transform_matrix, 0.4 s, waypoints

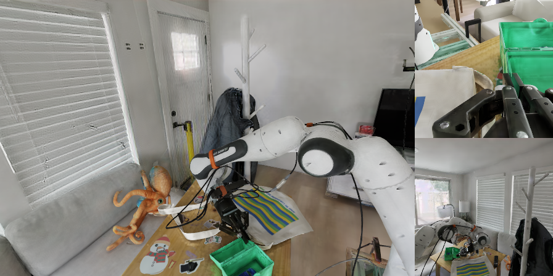R 440 85 42, -80 47 -37, 50 87 0, 7. Camera 262 575 629, 50 -79 -37, -86 -51 -6
matrix: -0.318 0.501 -0.805 0.440 0.181 0.865 0.467 0.085 0.931 0.003 -0.366 0.042; gripper: 0.007

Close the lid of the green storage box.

matrix: -0.401 0.500 -0.768 0.442 0.231 0.866 0.444 0.084 0.887 0.000 -0.463 0.047; gripper: 0.000
